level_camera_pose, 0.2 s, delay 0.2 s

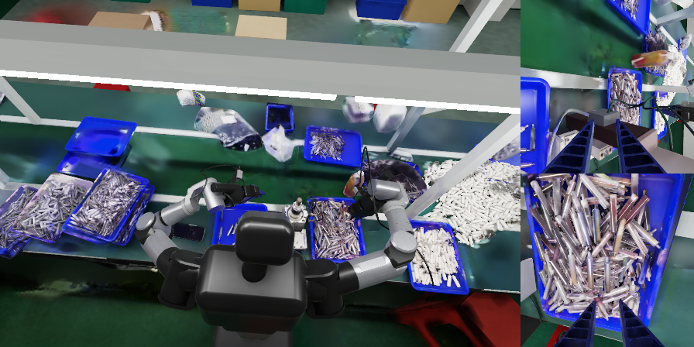R 470 1223 522, -18 98 5, 98 18 10, 26. L 38 1117 588, 68 62 39, 67 -74 1, 27. Camera 1378, 2 85 53, 100 -3 0
R618806380482598505598518510026 L509779397568562539567426501027

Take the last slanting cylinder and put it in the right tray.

R618805381482598505598518510027 L510779397568562539567426501027
